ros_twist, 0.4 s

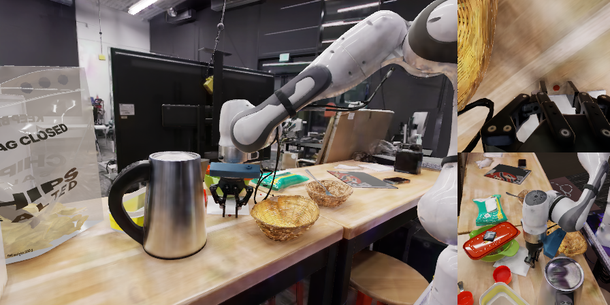R 511 192 12, 0 0 -100, 65 76 0, 34. Camera -21 618 323, 78 -60 -17, -61 -79 4

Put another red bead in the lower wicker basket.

twist: {linear: {x: 0.000, y: 0.001, z: -0.001}, angular: {x: 0.00, y: 0.01, z: 0.00}}
gripper: {position: 0.000}
